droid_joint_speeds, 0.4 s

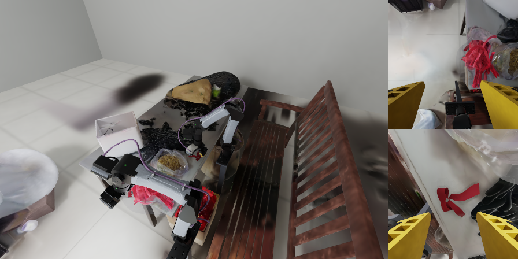R joints 30 81 44 -53 -1 -47, 185 -204 51, 0 1 -100, 97 -23 0, 74. L joints 12 78 97 -84 6 12, 274 351 309, 44 -2 -90, -3 -100 1, 93. Camera -168 540 950, 35 -68 -64, -89 -45 0

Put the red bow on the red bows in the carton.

[-0.02, -0.01, 0.00, 0.00, 0.00, -0.01, 0.21, 0.00, 0.00, 0.00, 0.00, 0.00, 0.00, 0.00]
